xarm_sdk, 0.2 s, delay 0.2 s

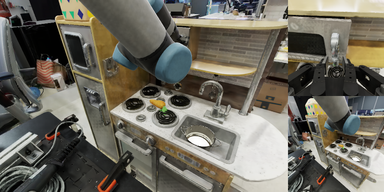R 767 -16 344, 81 12 -57, 14 -99 0, 30. Camera 212 -320 516, 63 56 -54, 64 -77 -4
arm.set_servo_cartesian([766.6, -15.8, 344.2, -179.6, -55.0, 8.0])
arm.set_gripper_position(301)

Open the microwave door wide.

arm.set_servo_cartesian([794.4, -10.9, 325.7, -179.6, -55.0, 8.0])
arm.set_gripper_position(280)
